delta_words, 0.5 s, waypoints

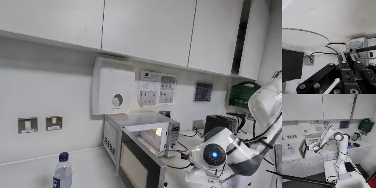R 313 405 708, 14 54 83, -99 3 15, 8. Camera 520, 1 11 99, 99 -10 0

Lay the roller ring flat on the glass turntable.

R right 84 up 2 away 12 cw 9 tipleft 2 close 8
